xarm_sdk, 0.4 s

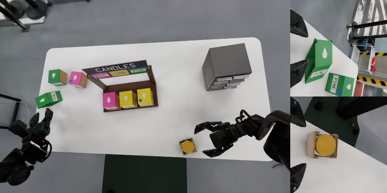R 299 -312 52, -26 59 -76, 92 40 0, 76. L 422 471 46, 75 40 -52, 47 -88 0, 51. Camera 305 -201 861, 24 16 -96, 4 -99 -15
right.set_servo_cartesian([298.7, -311.9, 52.4, -179.7, -40.1, 113.1])
right.set_gripper_position(681)
left.set_servo_cartesian([422.4, 470.7, 45.6, -179.6, -58.7, 27.6])
left.set_gripper_position(456)

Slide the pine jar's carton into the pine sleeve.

right.set_servo_cartesian([293.6, -300.5, 35.1, -179.8, -40.1, 109.8])
right.set_gripper_position(685)
left.set_servo_cartesian([438.8, 479.5, 32.2, -179.8, -58.9, 28.1])
left.set_gripper_position(449)
